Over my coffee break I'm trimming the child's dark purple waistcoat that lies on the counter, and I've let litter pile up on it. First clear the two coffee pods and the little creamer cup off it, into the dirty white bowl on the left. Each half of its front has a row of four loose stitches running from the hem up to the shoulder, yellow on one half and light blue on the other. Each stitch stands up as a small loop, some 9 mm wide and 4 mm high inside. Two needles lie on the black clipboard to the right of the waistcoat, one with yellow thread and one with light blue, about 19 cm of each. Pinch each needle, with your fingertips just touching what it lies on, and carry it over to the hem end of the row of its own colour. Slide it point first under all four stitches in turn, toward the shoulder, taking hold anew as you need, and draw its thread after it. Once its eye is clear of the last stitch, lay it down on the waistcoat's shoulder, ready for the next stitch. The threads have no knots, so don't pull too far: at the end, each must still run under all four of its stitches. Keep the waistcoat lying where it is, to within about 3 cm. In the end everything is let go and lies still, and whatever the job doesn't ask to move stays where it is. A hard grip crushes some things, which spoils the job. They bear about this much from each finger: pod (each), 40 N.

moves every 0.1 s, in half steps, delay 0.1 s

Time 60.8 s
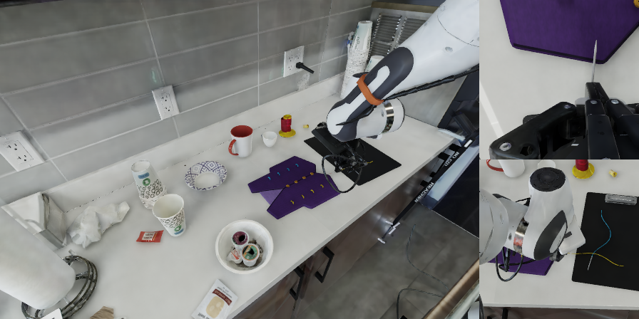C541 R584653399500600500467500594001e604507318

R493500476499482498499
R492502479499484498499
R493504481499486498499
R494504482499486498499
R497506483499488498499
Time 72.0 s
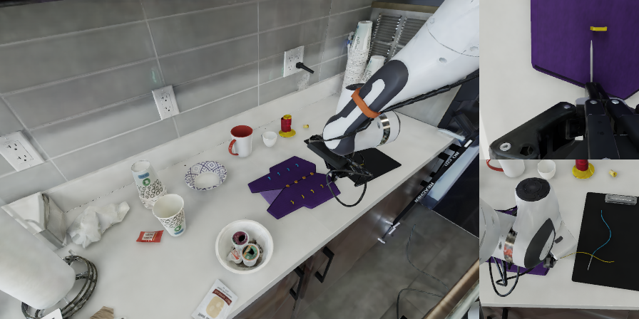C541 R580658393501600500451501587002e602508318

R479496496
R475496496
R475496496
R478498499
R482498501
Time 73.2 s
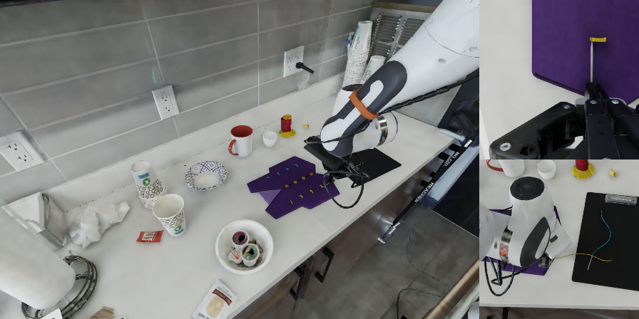C541 R577658391501600499450501587002e601508317

R495498507
R500498507
R501500506
R502500503
R504502502
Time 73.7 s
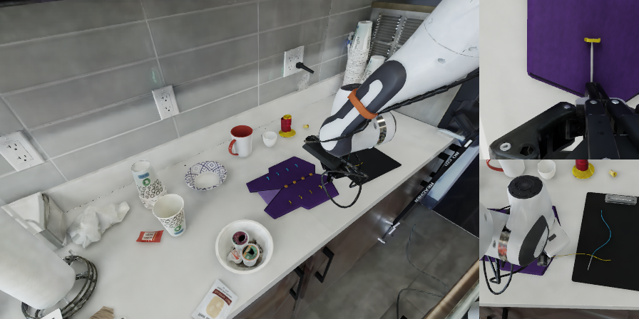C541 R576658392501600500450500587002e601508317

R504502502
R504502502
R504502502
R504502502
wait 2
R493502495
R485504490
R485504490
R479504487
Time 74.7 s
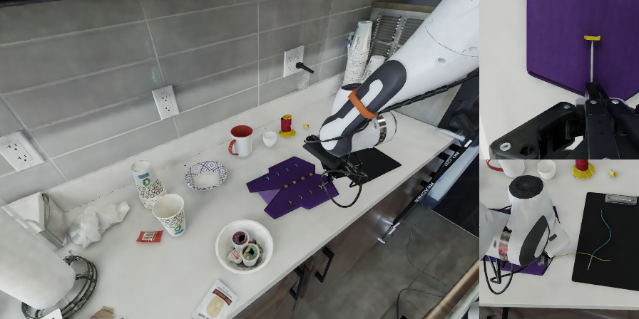C541 R576658392500600500451500587002e601508317

R478504485
R478504485
R477504484
R478502483
R478502483
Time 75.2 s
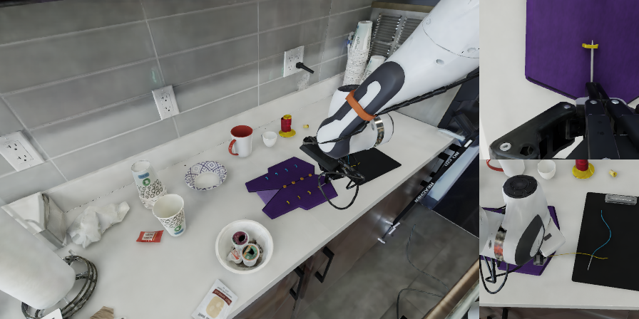C541 R573658390500600500451500587002e600508317

R483502487
R488502488
R492504491
R495504491
R495504491
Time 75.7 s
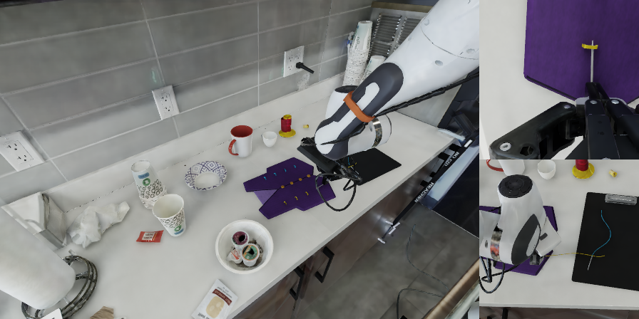C541 R571658389500600500451500587002e600508316

R495504491
R496502493
R499502494
R501502497
hold
hold
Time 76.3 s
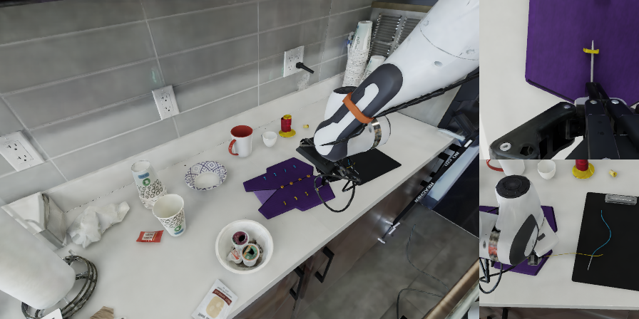C541 R570658389500600499451501587002e599508316

R503500501500500500527
R503500501500500500527
R500498500500500500522
R499496503501500502513
R490494494
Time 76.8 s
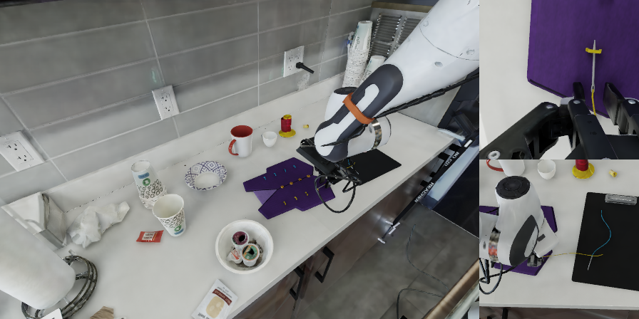C541 R570658388501600499451501587026e599508316

R482496489
R476496486
R479494487
R481494488
R482496489
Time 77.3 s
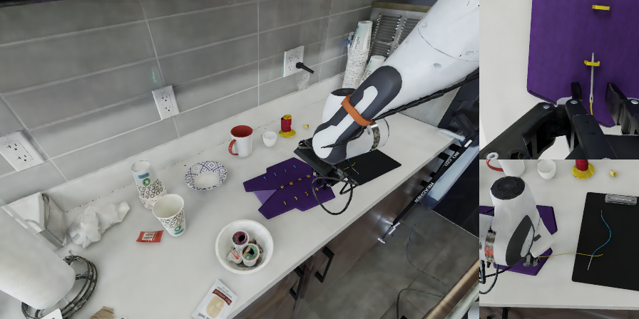C541 R567658387500600500451500587028e599508315

R482496489
R481496488
R485498490
R491500492
R494500494
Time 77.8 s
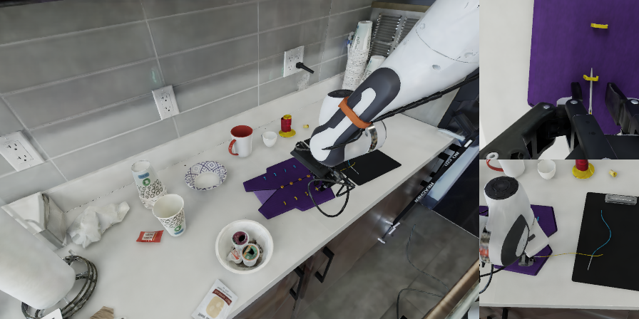C541 R565658385500600500451500587028e598508314

R497500495
R497500495
R497500495
R497500495
R497500495
R497500495
R498500497
R498500497
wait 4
R501500497499500498472
R501500497499500498472
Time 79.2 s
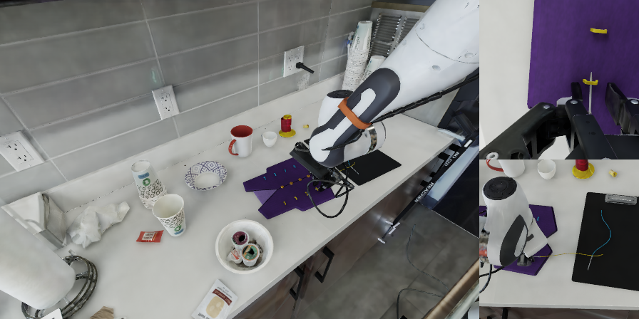C541 R564658385500600500451500587026e598507314

R501498497499500498476
R502496499499500498486
R496498498500500500488
R491498496500500500488
R491498496500500500488
R484498493
R481498490
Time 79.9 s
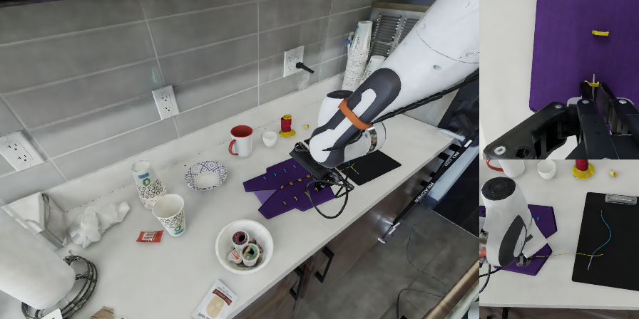C541 R564658384500600500451500587012e598507314

R480500489
R484500493
R488500495
R492500498
R493500500
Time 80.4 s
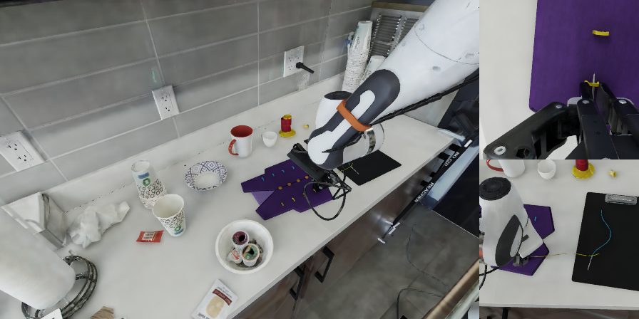C541 R562658383500600500451500587012e597507313

R493500500
R493500500
R493500500
R493500500
R496500500
hold
R500500504
R500500504
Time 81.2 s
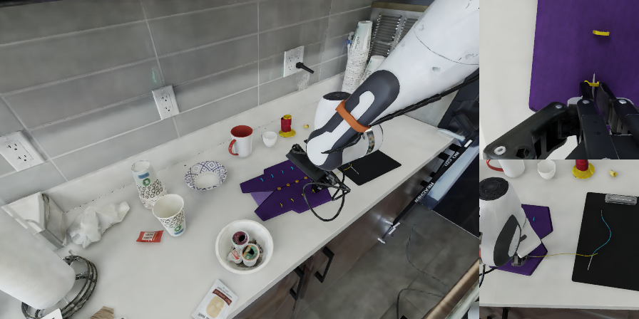C541 R561658382500600500451500587012e597507313

R500500504
R500500504
R500500504
R500500504
R500500504
R500500504
R501500502
R500500500
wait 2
R500500500499500498516
R500500500499500498516
R500500500499500498515
R500500500500500500506
hold
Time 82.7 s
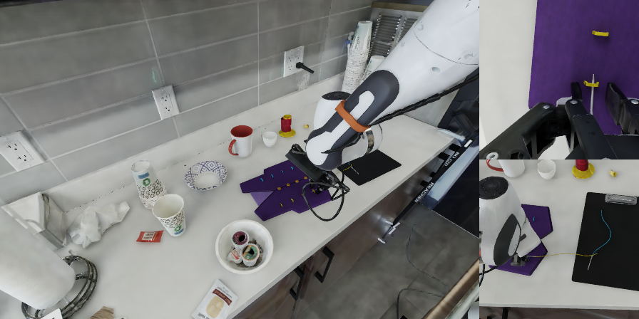C541 R561658382500600500451500587028e597507313

hold
R502498499500500500494
R502498499500500500494
R508496502
R513496506
R518496511
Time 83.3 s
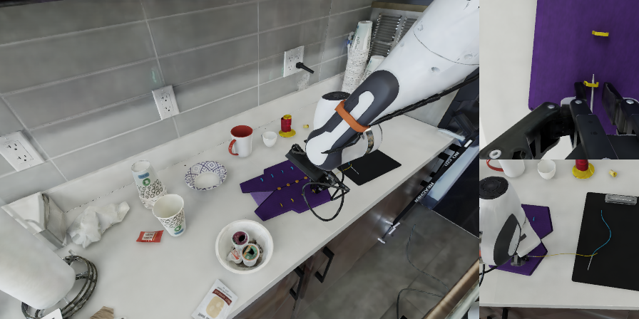C541 R561658382500600500451500587022e597507313

R521494513
R522494515
R519496512
R515498510
R511500507
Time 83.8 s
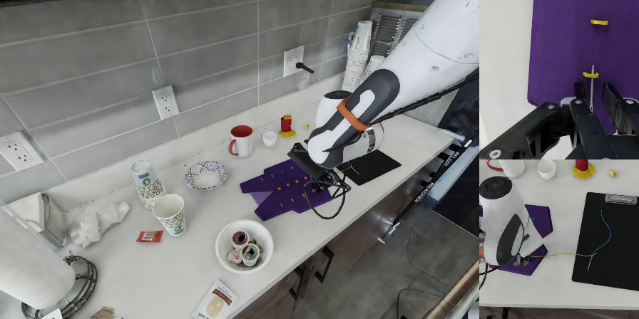C541 R563658384500600500452500588022e597507314

R510502506
R509502504
R507502505
R507502505
R507502505
R507502505
R507502505
R507502505
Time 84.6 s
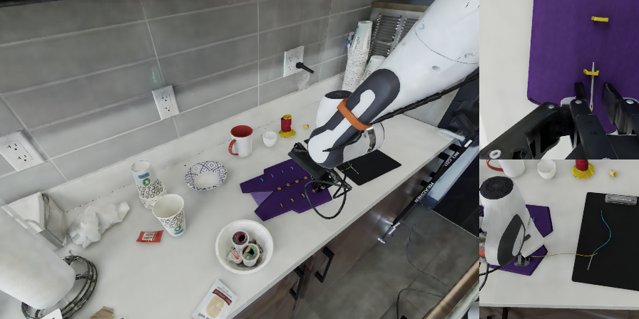C541 R563658384500600500451500587022e597507314

R504502502
hold
hold
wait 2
R497498499500502500506
R496496498500502500506
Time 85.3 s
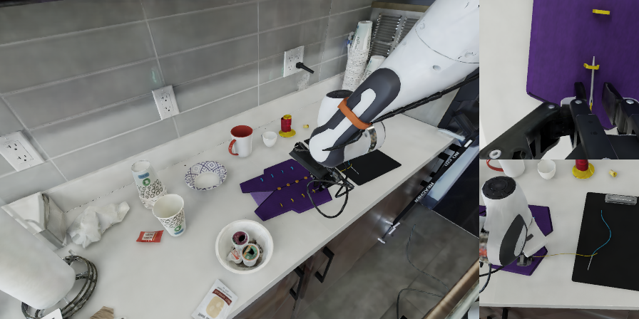C541 R564658385500600500450500587024e598507314

R489494493
R482492489
R478492485
R477492484
R474494483
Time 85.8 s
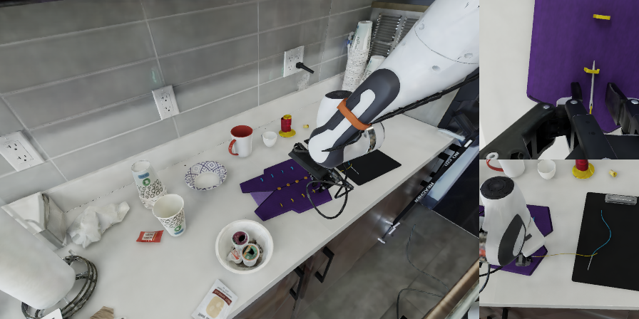C541 R563658384500600500449500586028e597507314

R477494484
R477494484
R481496488
R485498490
R489498493
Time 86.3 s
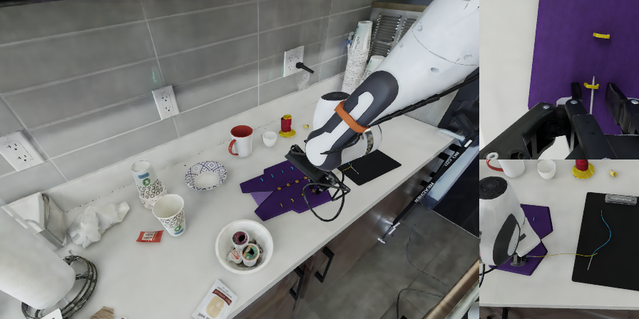C541 R560658382500600500449500586028e596507313

R492498493
R492498493
R492498493
R492498493
R493498495
R495498496
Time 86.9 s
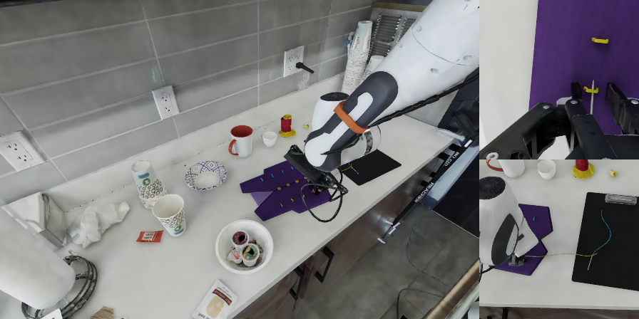C541 R559658381500600500451500587028e596507313

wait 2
R504498502
R504498502
R504498502
R504498502
R504498502
R504498502
R504498502
R504498502500498500472
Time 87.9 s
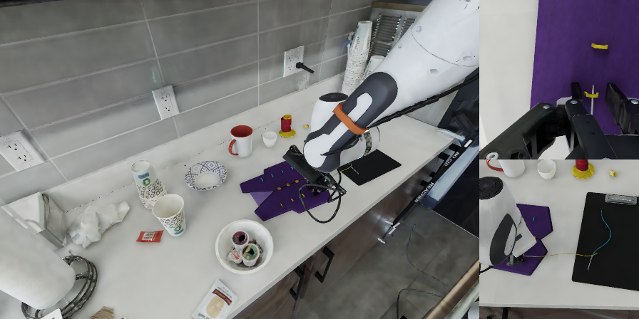C541 R559658381500600500451500587028e596507312

R503498501500498500472
R503498501500498500476
R502498499500498500486
R502498499500498500487
R502498499500498500488
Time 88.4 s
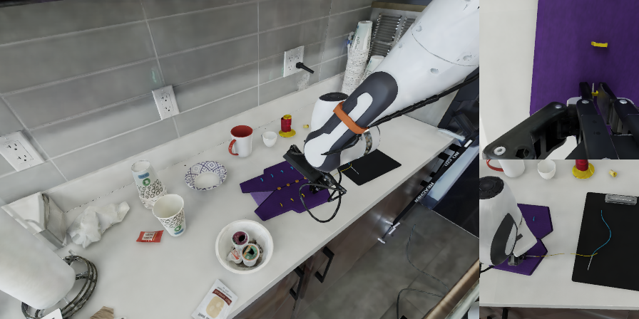C541 R559658381500600500451500587013e596507313

hold
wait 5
R506498503
R513498506
R518498511
R523498512
